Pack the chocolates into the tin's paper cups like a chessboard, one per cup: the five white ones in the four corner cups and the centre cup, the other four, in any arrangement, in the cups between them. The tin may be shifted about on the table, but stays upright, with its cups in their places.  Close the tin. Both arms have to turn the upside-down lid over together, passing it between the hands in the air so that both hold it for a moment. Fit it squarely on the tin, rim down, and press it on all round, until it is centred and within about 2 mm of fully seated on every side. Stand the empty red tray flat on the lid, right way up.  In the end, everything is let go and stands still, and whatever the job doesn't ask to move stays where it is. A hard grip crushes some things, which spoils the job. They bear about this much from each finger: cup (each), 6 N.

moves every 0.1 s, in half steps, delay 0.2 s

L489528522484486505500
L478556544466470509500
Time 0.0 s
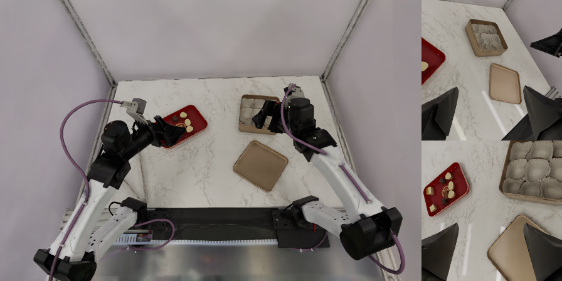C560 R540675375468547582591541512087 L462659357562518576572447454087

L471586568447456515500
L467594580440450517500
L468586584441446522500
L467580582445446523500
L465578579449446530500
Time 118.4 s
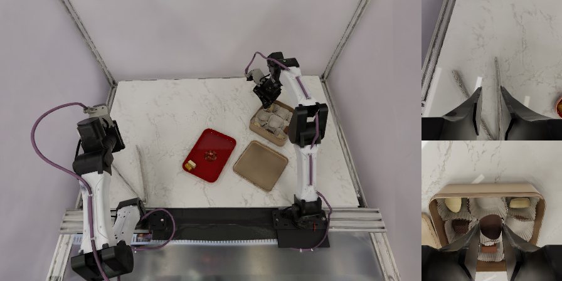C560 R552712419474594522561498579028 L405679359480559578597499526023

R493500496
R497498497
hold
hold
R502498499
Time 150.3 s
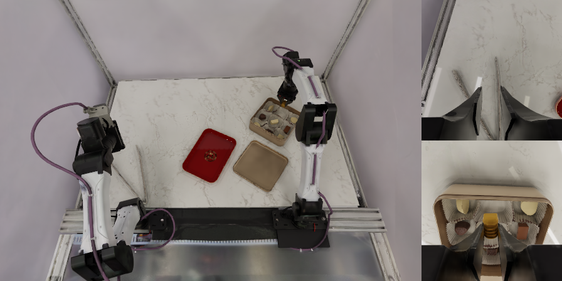C560 R574713423520594529583500443018 L405679359480559578597499526023

R504502499499508502490
R504502499499508502490
R504502499500508500490
R504504501
R502504501
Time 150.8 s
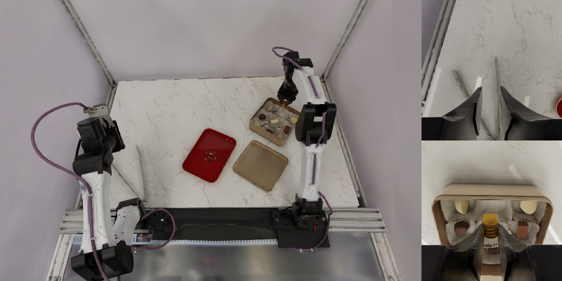C560 R575713422520594528581500442018 L405679359480559578597499526023

R504504501
R502504501
hold
hold
hold
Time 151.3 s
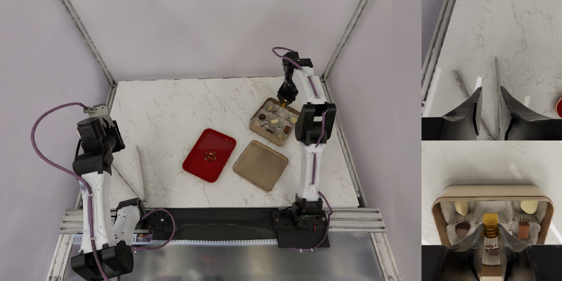C560 R575713423521594527580500440018 L405679359480559578597499526023

hold
R502506507506500500490
R502512515511502499490
R502530515511502499490
R500536513511500499490
R499536510510500501490
R499532510510500501490
R498532506506500500490
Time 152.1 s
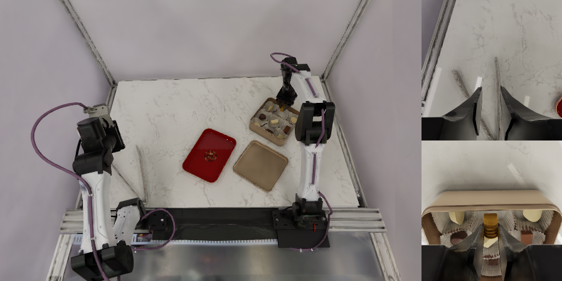C560 R575721422522594525580498440017 L405679359480559578597499526023

R498538501502500501490
R500528500
R500518500
R500514500
R498512499
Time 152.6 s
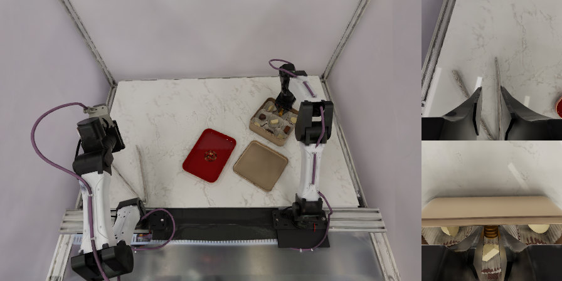C560 R575728422522594525580498439017 L405679359480559578597499526023

R499512498
R499512498
R499512498
R498506499
hold
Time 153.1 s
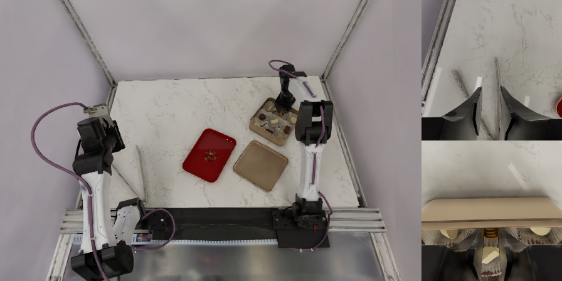C560 R575729422522594525580498439017 L405679359480559578597499526023

hold
hold
hold
hold
R501494498500500500514
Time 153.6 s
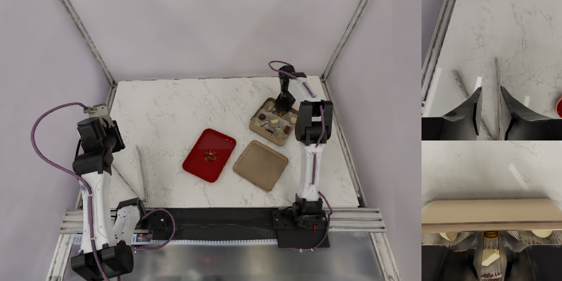C560 R575730422522594526580498439017 L405679359480559578597499526023

R501492498502500501505
R498448499506500500500
R496404499510500501495
R488356478502484499500
R482312455496468499500
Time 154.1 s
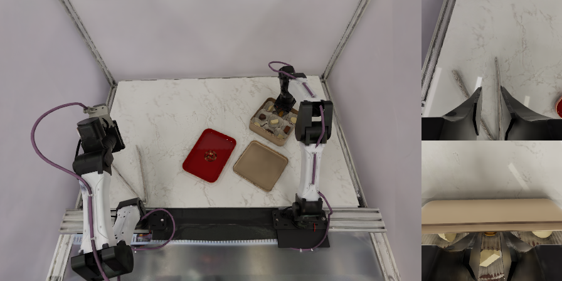C560 R575731422522594525580498439023 L405679359480559578597499526023

R463334428489426497500
R443384397479388494500
R429444368467362492500
R428482359459352492500
R433492363459348496500
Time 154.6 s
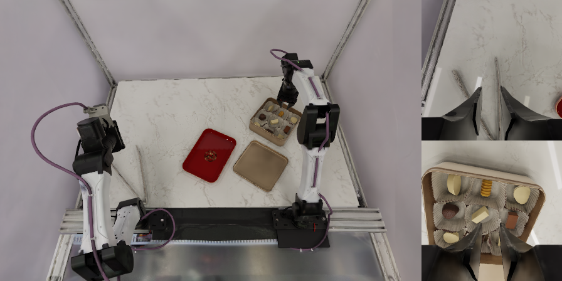C560 R573710416519594527590495456022 L405679359480559578597499526023

R437488364463348499500
R438470373472348504500
R434458382479350506500
R449504407481384509500
R466558425477418506500
